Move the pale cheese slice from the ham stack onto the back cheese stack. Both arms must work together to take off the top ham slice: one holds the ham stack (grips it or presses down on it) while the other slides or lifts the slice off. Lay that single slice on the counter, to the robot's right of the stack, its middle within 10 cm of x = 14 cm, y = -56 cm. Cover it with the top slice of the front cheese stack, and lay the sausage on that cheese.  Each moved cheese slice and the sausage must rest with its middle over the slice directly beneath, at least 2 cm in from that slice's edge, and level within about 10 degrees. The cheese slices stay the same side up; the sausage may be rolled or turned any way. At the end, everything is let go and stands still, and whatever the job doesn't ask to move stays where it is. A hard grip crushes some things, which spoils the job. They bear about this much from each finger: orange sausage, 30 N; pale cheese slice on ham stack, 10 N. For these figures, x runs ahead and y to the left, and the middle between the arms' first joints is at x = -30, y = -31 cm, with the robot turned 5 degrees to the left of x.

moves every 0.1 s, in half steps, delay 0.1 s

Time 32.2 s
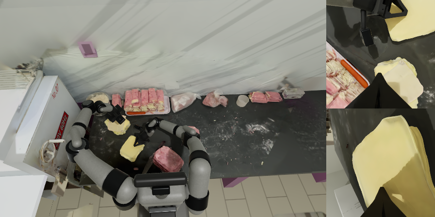C556 R447790368430560461553580530000e537720347 L432746394536593499430526434000e411675316

R513502513
R513500515
R513500515
R513502517
R513502515
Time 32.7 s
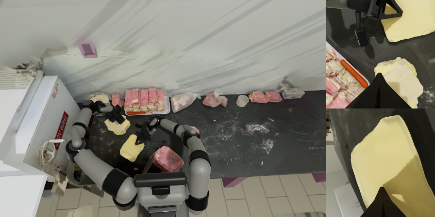C556 R449790371430560461552580530000e536719348 L432746394536593499430526434000e411675316

R513502515
R510486509
R504472504
R527474515498500502500
R547482523496498508500
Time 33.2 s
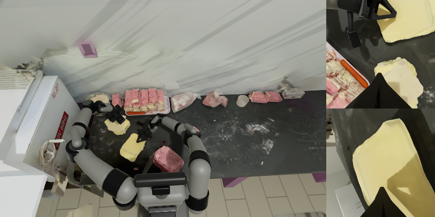C556 R451787374430560461552580529000e537717348 L432746394536593499430526434000e411675316

R574490540493500514500
R591498549491502516500
R580510542489502517524
R559518529487502517524
R529526512487500517519
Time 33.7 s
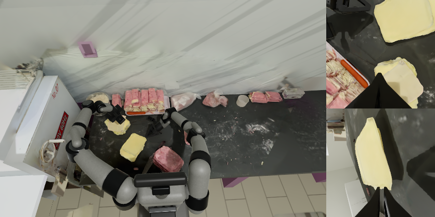C556 R468786383424549458542587525005e542716349 L432746394536593499430526434000e411675316

R500532500489498519500
R484520495495498514500
R482504491500498506500
R488496497
R496500500
